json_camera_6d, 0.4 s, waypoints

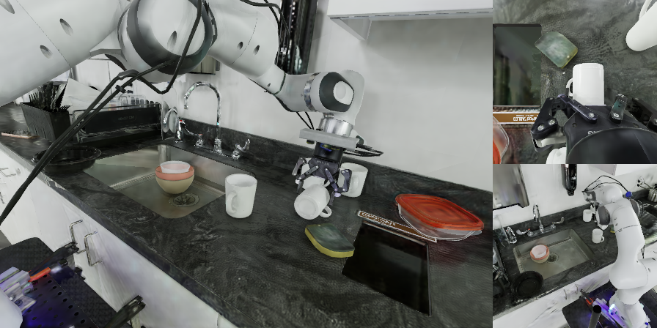R 184 98 663, -28 96 5, -82 -27 50, 85. Camera 493, 8 -93 -36
{"arm": {"position": [0.184, 0.098, 0.663], "rotation": [-0.497, -0.096, -0.862, -0.821, -0.267, 0.504], "gripper": 0.085}}

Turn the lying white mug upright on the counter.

{"arm": {"position": [0.183, 0.099, 0.664], "rotation": [-0.501, -0.085, -0.861, -0.822, -0.263, 0.504], "gripper": 0.042}}
